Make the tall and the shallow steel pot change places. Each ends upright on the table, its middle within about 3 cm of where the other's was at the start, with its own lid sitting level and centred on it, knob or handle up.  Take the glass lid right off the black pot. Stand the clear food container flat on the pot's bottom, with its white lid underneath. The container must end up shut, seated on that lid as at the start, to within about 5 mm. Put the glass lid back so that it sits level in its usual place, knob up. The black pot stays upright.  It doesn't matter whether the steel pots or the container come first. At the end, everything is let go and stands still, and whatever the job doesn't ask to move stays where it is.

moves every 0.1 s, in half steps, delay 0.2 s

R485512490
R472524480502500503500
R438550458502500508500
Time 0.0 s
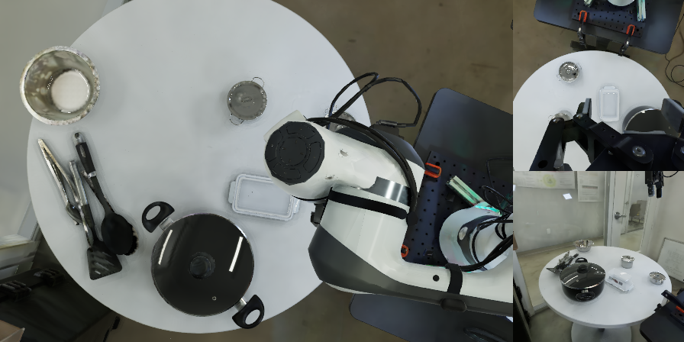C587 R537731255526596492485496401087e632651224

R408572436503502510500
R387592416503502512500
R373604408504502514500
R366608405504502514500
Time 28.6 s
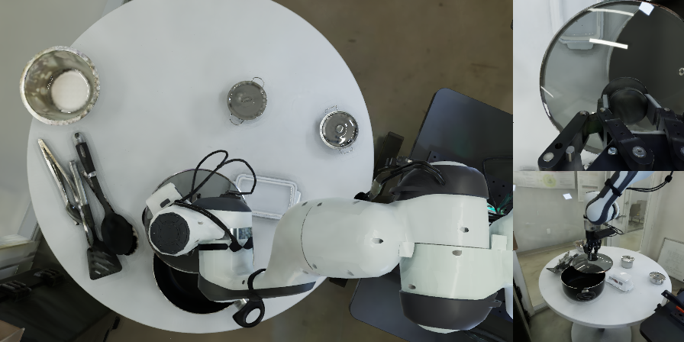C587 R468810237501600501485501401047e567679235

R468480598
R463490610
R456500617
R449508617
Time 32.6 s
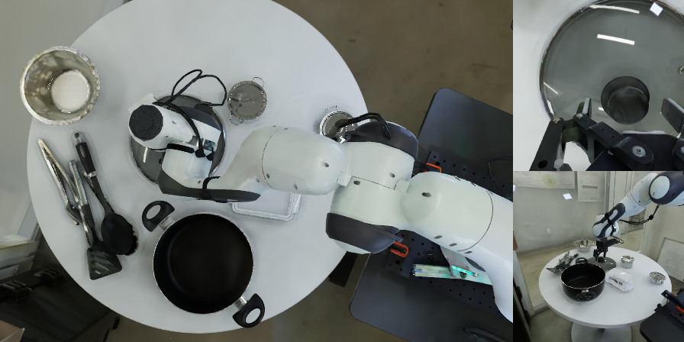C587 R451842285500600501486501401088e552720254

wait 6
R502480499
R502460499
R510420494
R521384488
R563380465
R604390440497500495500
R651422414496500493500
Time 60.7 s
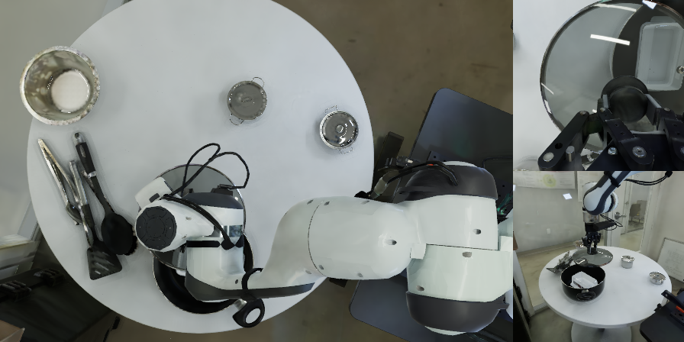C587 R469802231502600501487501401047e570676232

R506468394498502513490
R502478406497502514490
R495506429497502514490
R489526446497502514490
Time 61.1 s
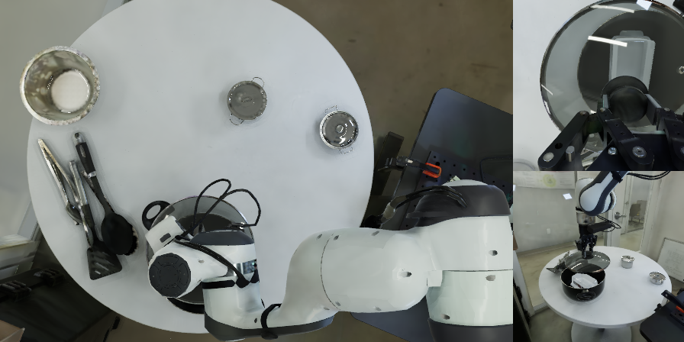C587 R474801215501600501487501401047e572673227

R481540467497502514490
R473550479496502512490
R467544487497502511490
R462534490497502511490
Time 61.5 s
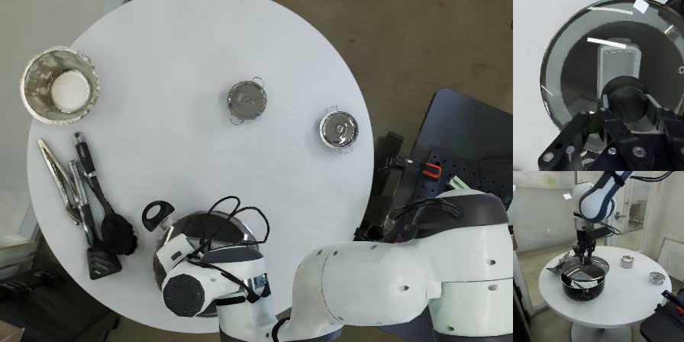C587 R477807211500600501487501401047e572674225

R457514491497502511490
R456498489496502512490
R455486487496502512490
R455482487497502514490
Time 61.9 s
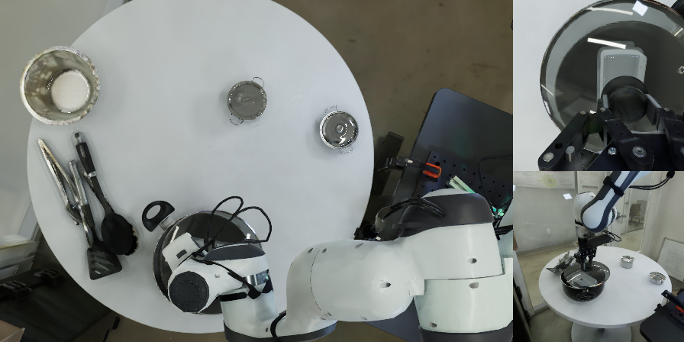C587 R478813211501600501486501401047e569676225

R455482487496502512490
R455484487497502511490
R463486489498502508490
R473492490497502507490
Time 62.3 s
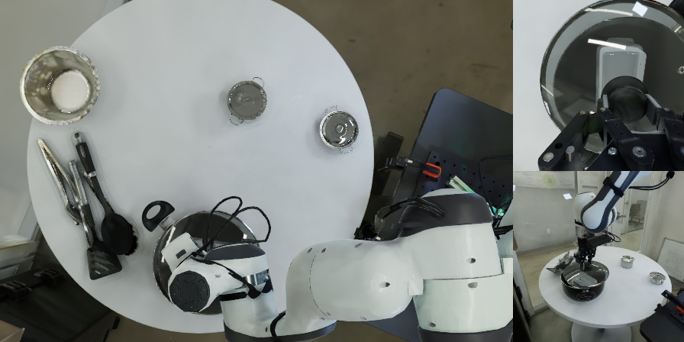C587 R475812211498600501486500401047e569676225

R486500492
R494506494
R500506496
R501504497
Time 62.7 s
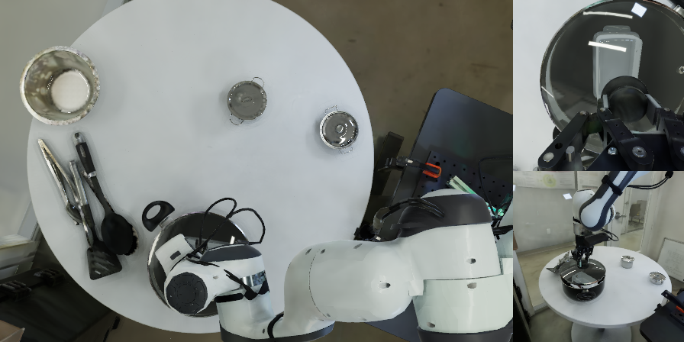C587 R472811210495600500486499401047e569677225

hold
hold
R502496499
hold
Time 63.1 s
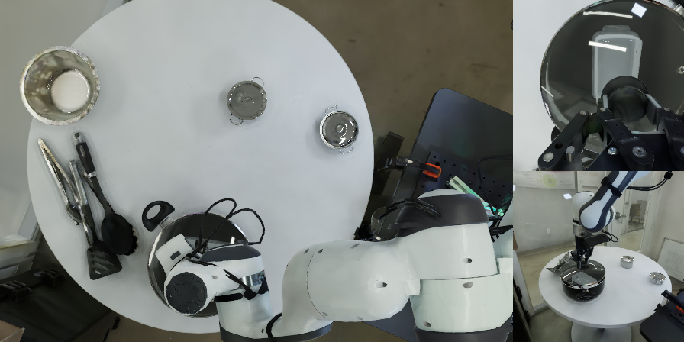C587 R472812210495600500486499401047e568677225

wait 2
R502504499
R502510499
R502516499
R500522500
R500522500
R500520500
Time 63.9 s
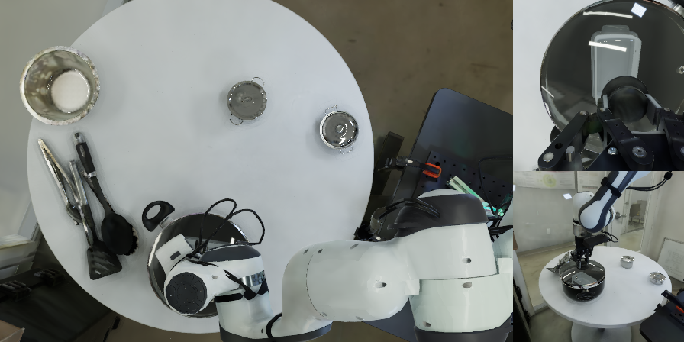C587 R472813210495600500485499401047e567678225

R501516502
R501512502
R504508502
R505508504501500497490
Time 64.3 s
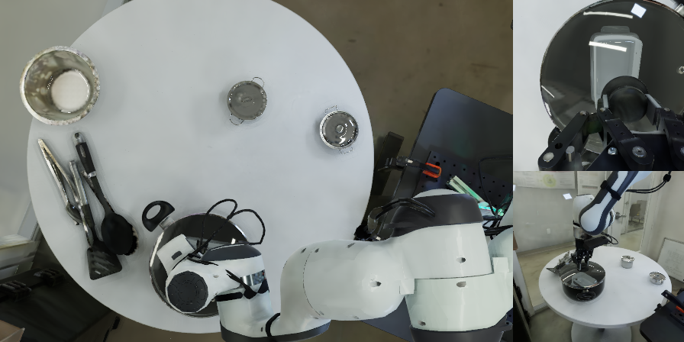C587 R472815209495600499485499401047e567678225

R507508503
R509508504
R509508504501500495490
R507508503501500495490
R507508503502500492490
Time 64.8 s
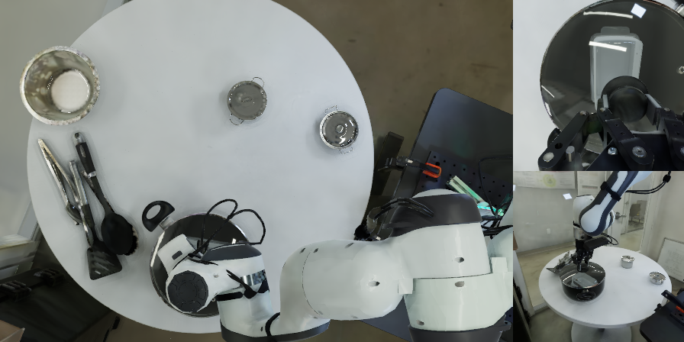C587 R472815209495600499485499401047e566679225

R505508504502500492490
R505510504502500492490
R504508502502500492490
R504508502502500492490
R504508502502500492490
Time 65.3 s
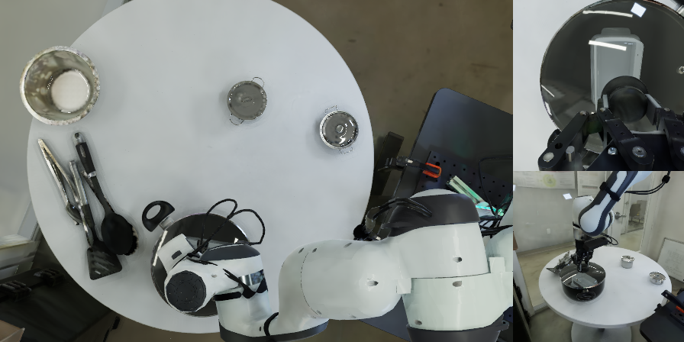C587 R472816210497600499485499401047e566679225

R504506502502500492490
R503504501
hold
hold
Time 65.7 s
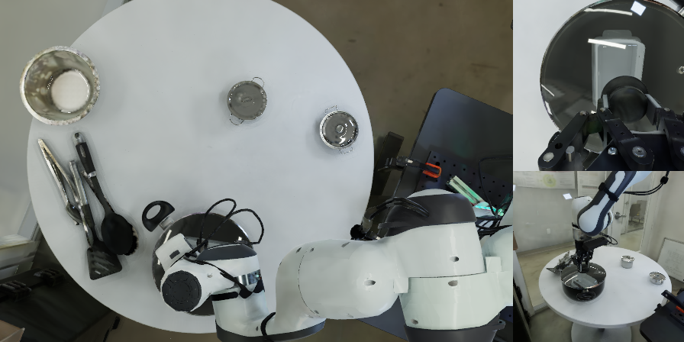C587 R473817210500600500485500401047e565680225

R501500497500500500519
R502500499500500500519
R502500499500500500519
R504502500500500500513
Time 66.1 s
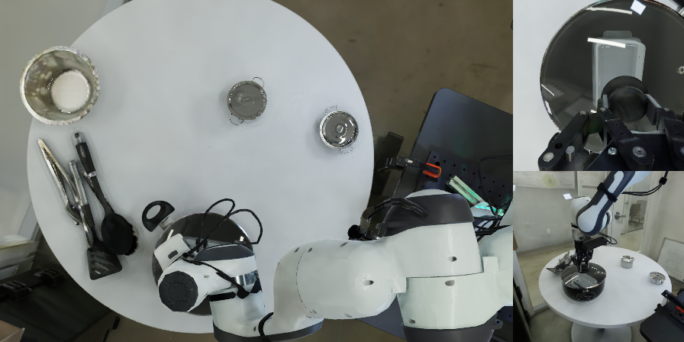C587 R472817210501600500485500401053e565681225

R510506501
R511506503
R511506503
R511506503
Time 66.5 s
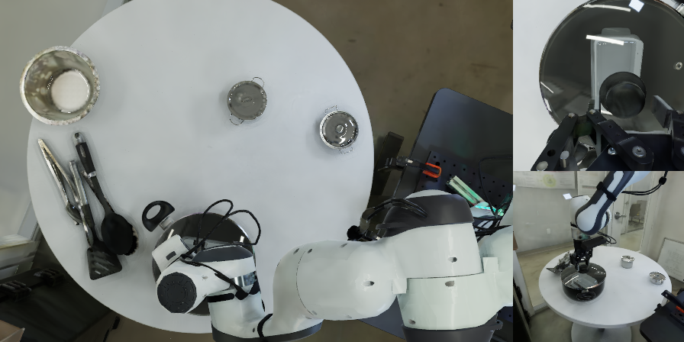C587 R472816209500600500485500401066e565681225

R508504502
R504502502
hold
hold
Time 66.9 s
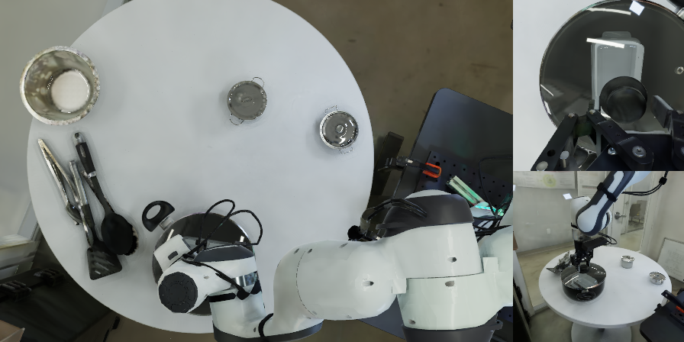C587 R473817209501600500485500401066e565681225

hold
hold
hold
hold
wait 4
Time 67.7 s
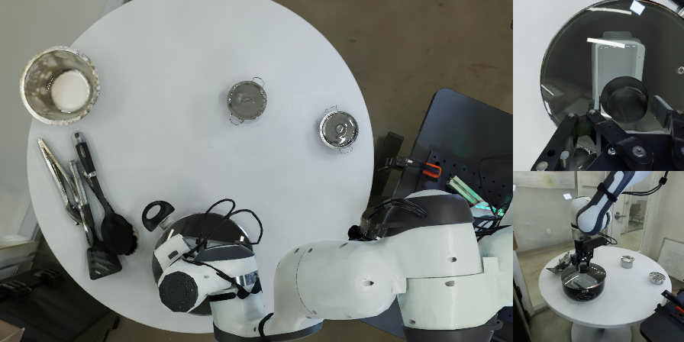C587 R473817210501600500485500401066e565680225

hold
R503480501
R503460501
R505420504
R510390508
R537396534501506497508
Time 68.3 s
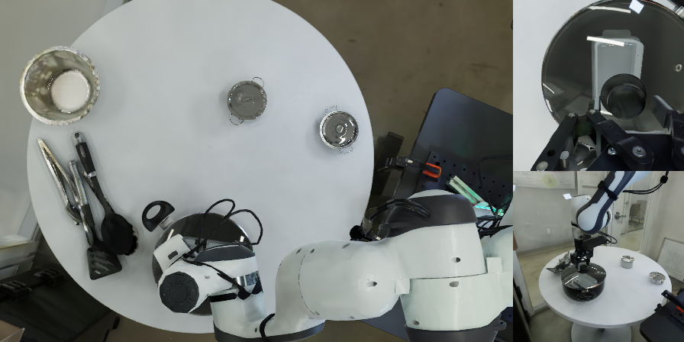C587 R472813210499600500485500401066e567678225

R558412558500514496508
R593456598500526496506
R615490627500534493500
R627512643500540496500
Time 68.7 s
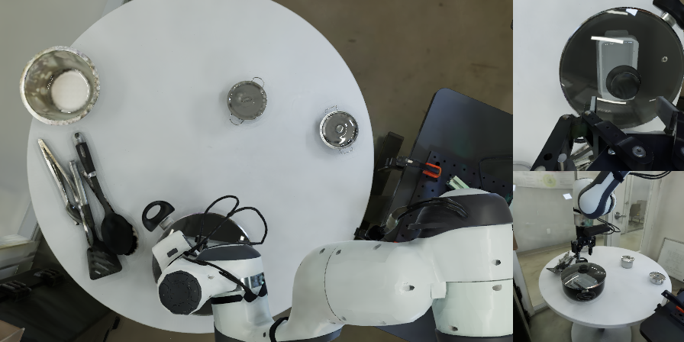C587 R476799216498600500478500402074e576670227

R628520645499542498500
R626520641500544500500
R624516638500544500500
R621514633500544500500
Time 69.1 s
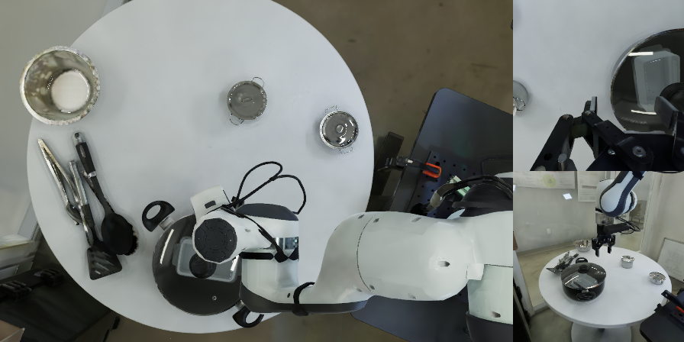C587 R496803242501600500456501410074e586663232

R618512632499544503500
R616512631499544503500
R615512634501542502500
R611512636501542502500
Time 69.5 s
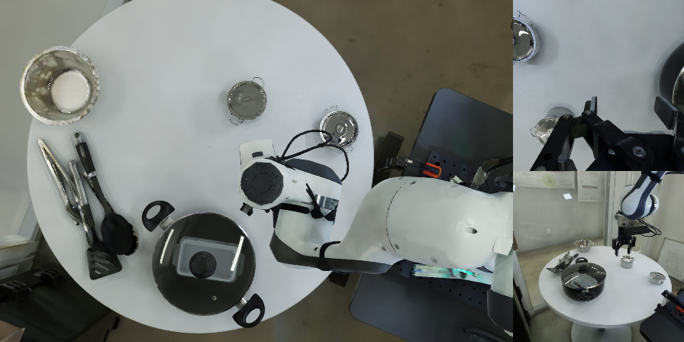C587 R513806261501600500439501421074e592660236

R609514635501540502500
R607514636499540503500
R605516637498538501500
R598522633498538501500
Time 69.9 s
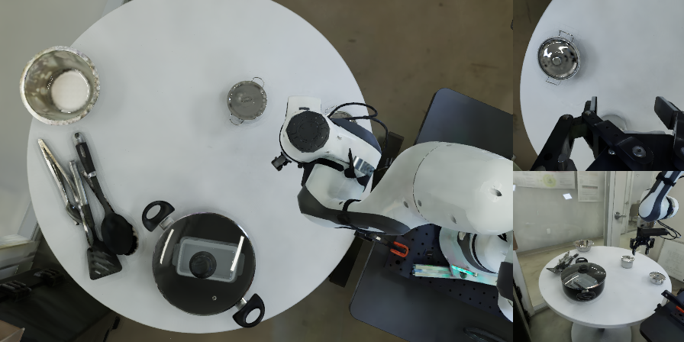C587 R533809285501600500420501440074e597659242

R589530626500536500500
R562566596500524500500
R538602568502514499500
R514624538
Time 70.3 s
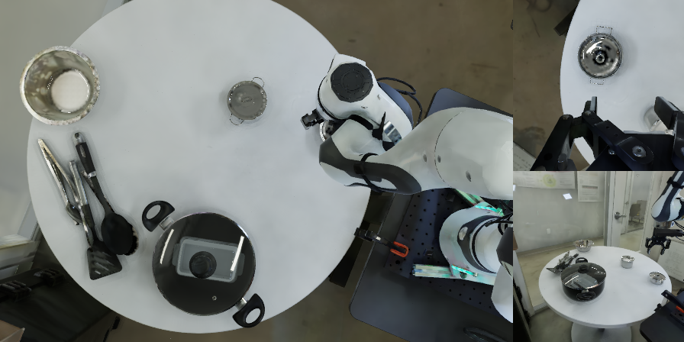C587 R547811301500600500410500456074e598660248

R495634519
R481614511
R475592513
R474560515498494501500
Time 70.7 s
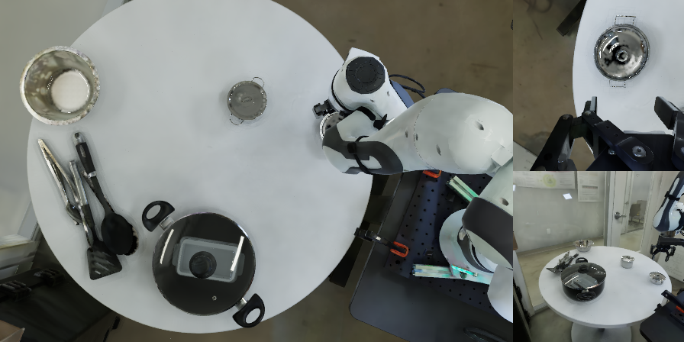C587 R552826304501600501409501459074e591666254

R474536515497494502500
R478522513
R477514512
R480514510
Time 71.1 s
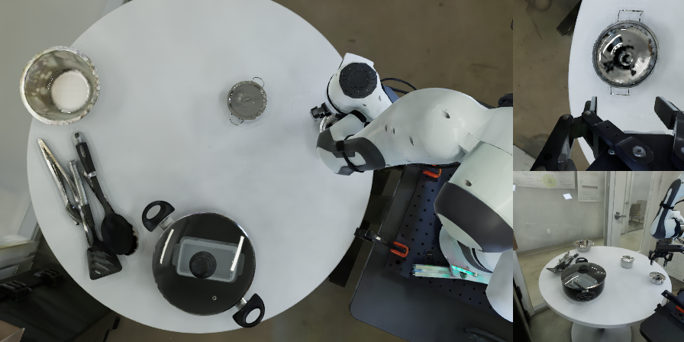C587 R551831305501600501409502458074e586671258

R481514507
R484516505
R490514503
R496510500
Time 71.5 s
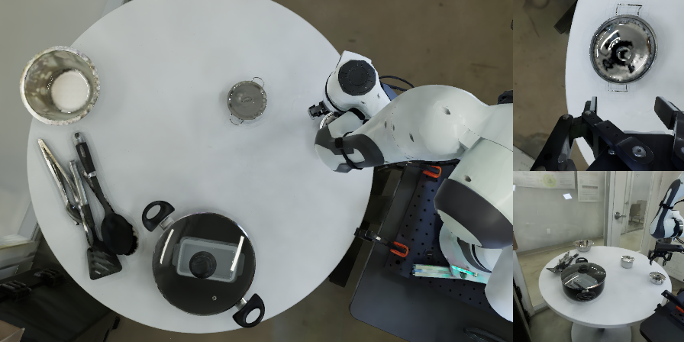C587 R549832306500600501410500457074e585672260

R499504498
hold
R501496497
R501494497
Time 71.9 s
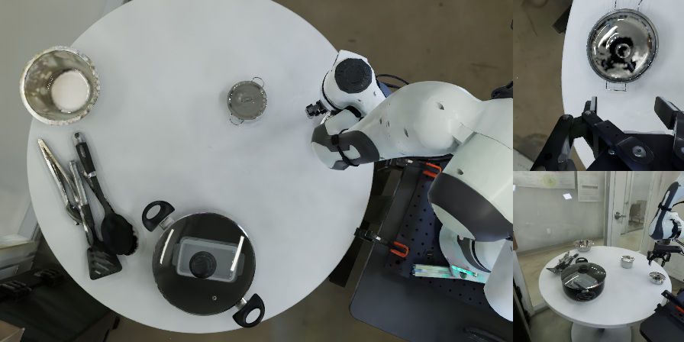C587 R548834306500600500410500457074e584673261

R502494499
R502494499
R502494499
R502494499
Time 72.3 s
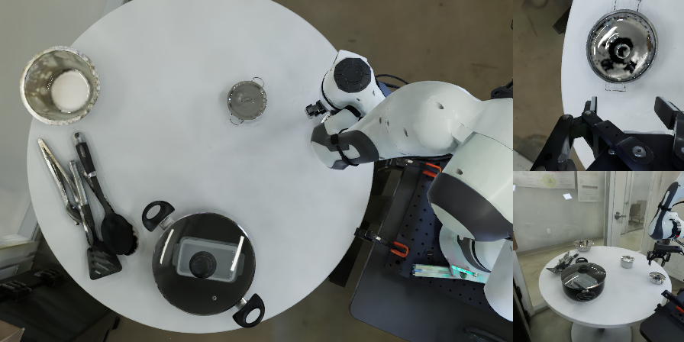C587 R548834306500600500410500457074e584673261

R502494499
R502494499
R502494499
R502496499
R503496498
R503498498
R503500498
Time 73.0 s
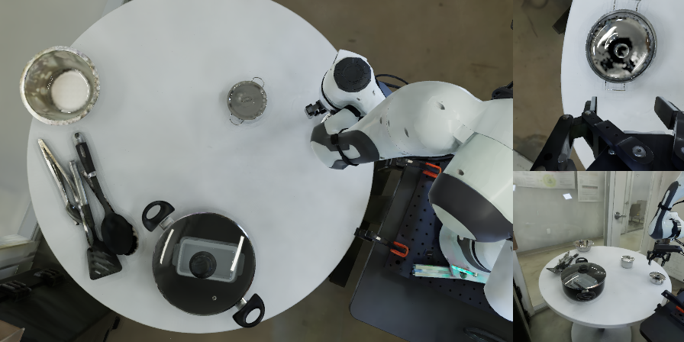C587 R548833306500600500410500457074e585673261

R505500497
R503500498
hold
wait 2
R506510506502508499500
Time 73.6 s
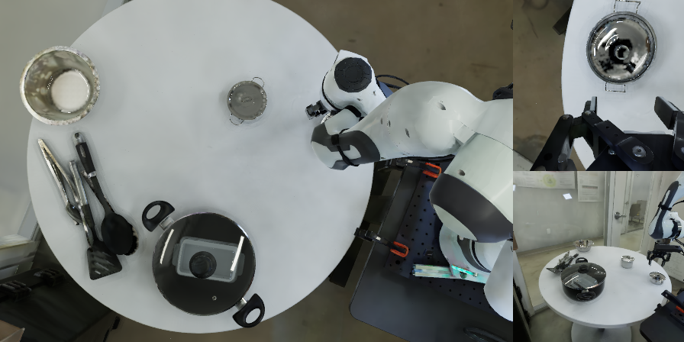C587 R549833306500600500410500457074e585673261

R510522508502514499500
R511536510502516499500
R509548511502518499500
R505560509503514501500
R501568509503508501500
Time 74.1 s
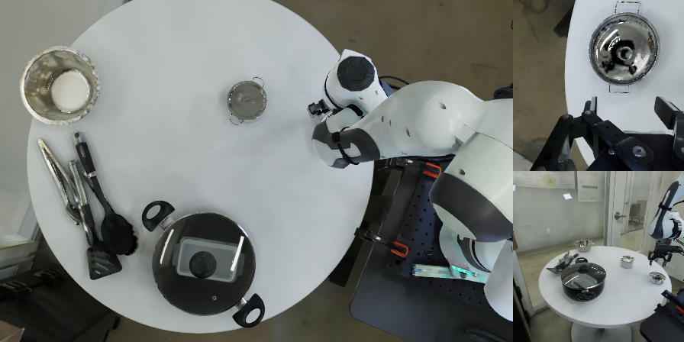C587 R551834306501600499408500462074e584674262

R492568507503506501500
R488564507
R482550509
R482538509
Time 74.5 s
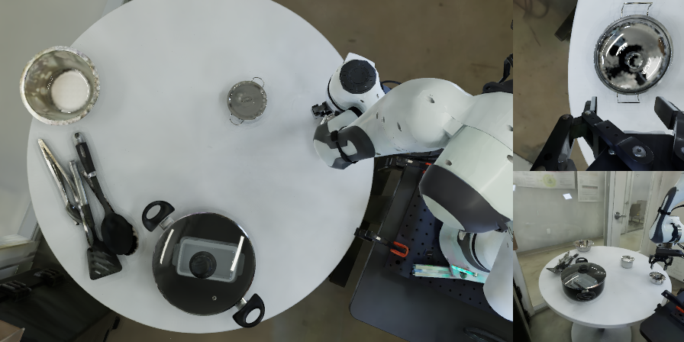C587 R553840305502600499407502464074e582677264

R481528511
R483522510503504505500
R483522510503504505500
R485522509
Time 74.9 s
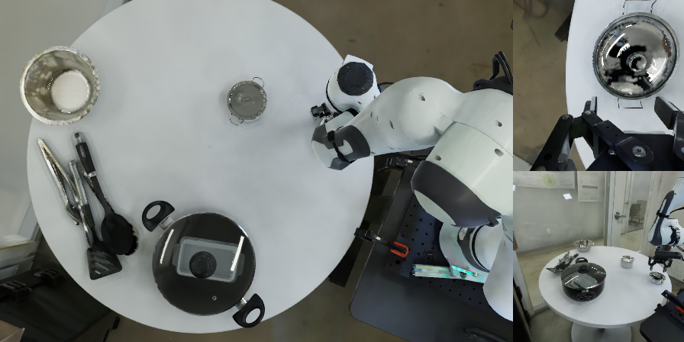C587 R553842305502600499407502464074e580679266

R488520507
R491516505
R495510503500500500460
R497504502500500500460
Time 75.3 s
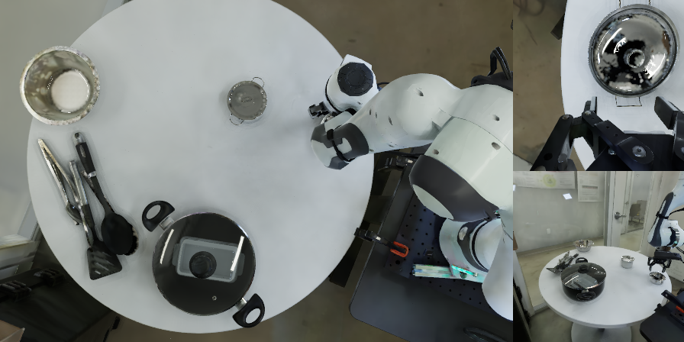C587 R551845306500600500406500466073e580681267

R498498501500500500460
R500496500500500500460
R502496499500500500460
R503496498500500500460
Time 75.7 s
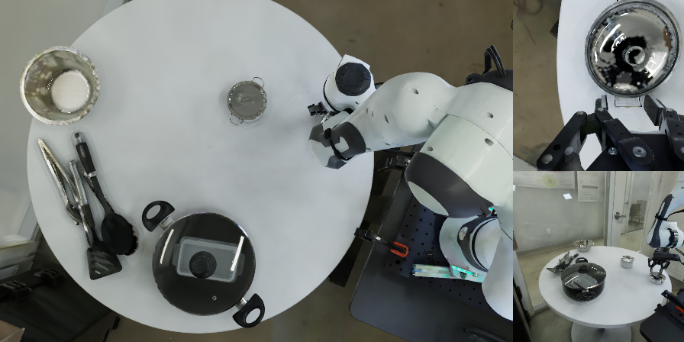C587 R550846307500600500406500466037e579682268

R503496498500500500467
R503496498500500500468
R503496498500500500468
R503496498
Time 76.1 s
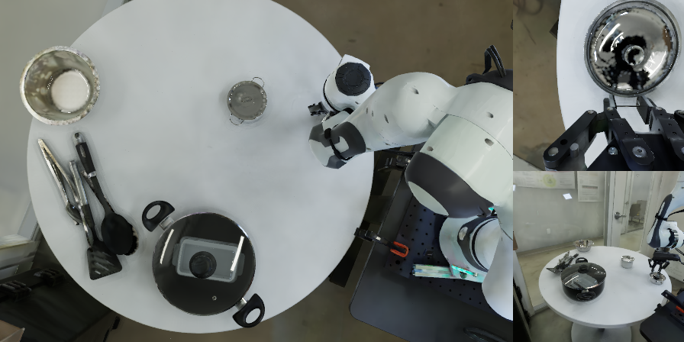C587 R551846307500600500406500466033e579682268

R503496498
R502496496
R502496496
R502496496
R502496496
R502496496
R501496497
R500496500
R498496501
R497496502
hold
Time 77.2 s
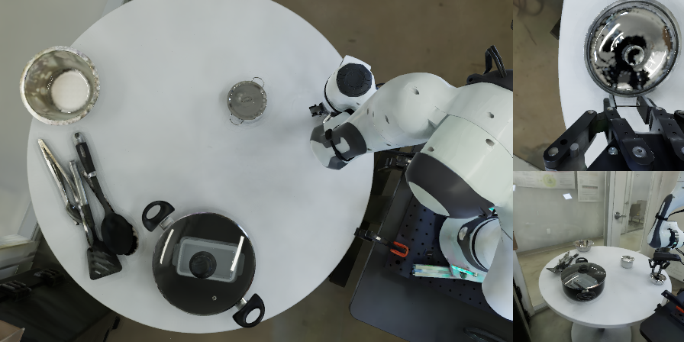C587 R551845306500600500406500466033e580682268

hold
hold
hold
hold
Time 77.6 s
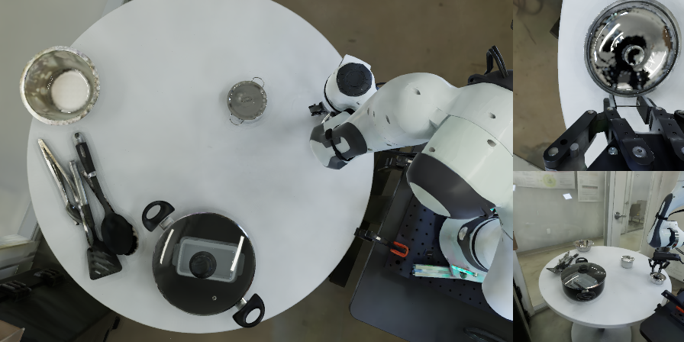C587 R551845307500600500406500466033e580680267

R502488499
R502474499
R495454491
R491438485499502498490
R477442465498520497490
R463450450498538497490
R444470426498556497490
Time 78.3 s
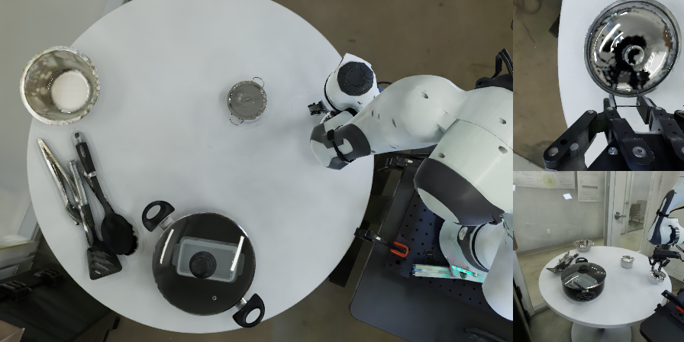C587 R548838305499600501404499471033e581677262

R431484411498568497490
R420496401498576497490
R416500399500580496490
R418500409500578496490
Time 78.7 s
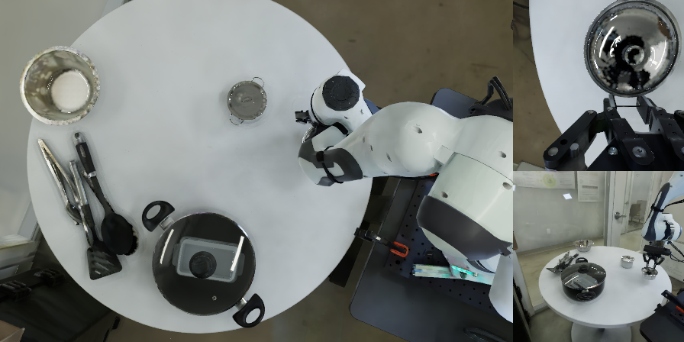C587 R537835291499600500400499505033e577674251

R421502422501574497490
R435514446501560497490
R449530465501546497490
R469552491500530496490
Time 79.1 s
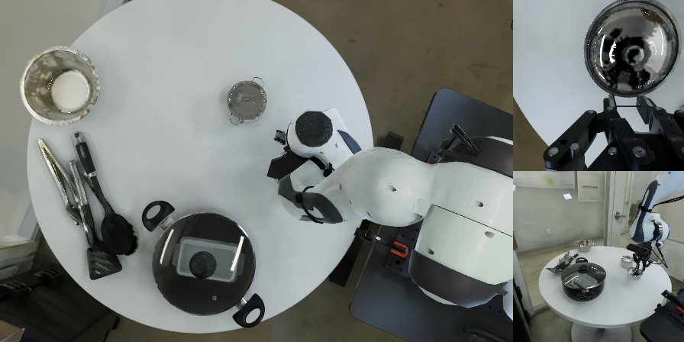C587 R526834277499600500408499539033e572675241

R482570506500516496490
R488572514500508496490
R488568514
R485550514
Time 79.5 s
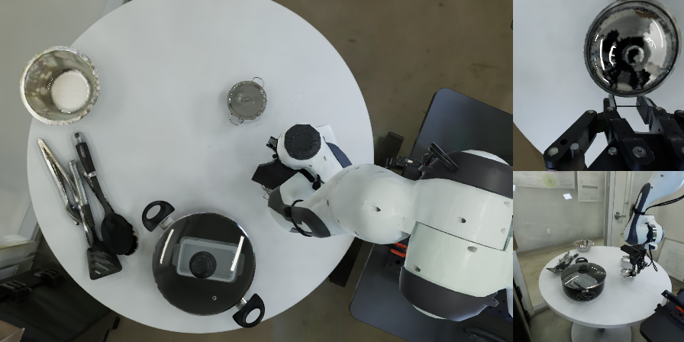C587 R525839275500600499412501547033e569677239

R483536515
R482524513
R484518512
R486516511
